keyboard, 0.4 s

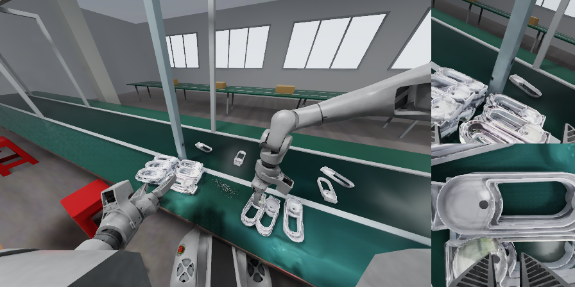R 199 549 336, 0 100 0, -64 0 -77, 27. L -229 404 332, 2 35 94, 95 -30 10, 119. Base. Camera 611, 0 55 84, 100 0 0

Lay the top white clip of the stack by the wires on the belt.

R> a1 f5 x19 L> x1
